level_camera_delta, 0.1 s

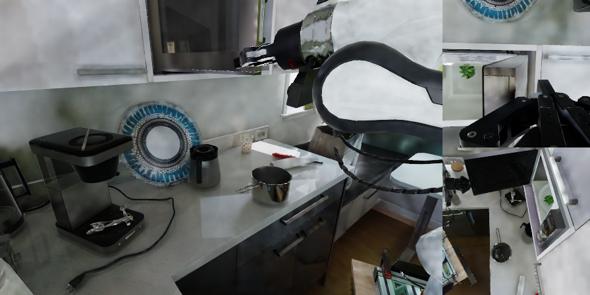R 41 6 541, -67 20 72, -73 1 -68, 0. Camera 561, 0 36 93, 100 0 0

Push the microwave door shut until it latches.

R493486507500499503500
